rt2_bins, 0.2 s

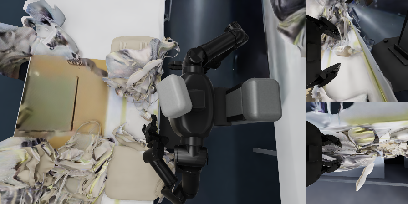R 88 -359 158, 100 -1 1, -1 0 100, 46. L 223 38 62, 20 -58 -79, 51 75 -43, 92. Camera 180 138 1278, 1 -19 -98, -100 -6 0

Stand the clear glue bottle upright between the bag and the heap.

0 128 128 128 128 128 128 127 132 118 115 128 128 128 11
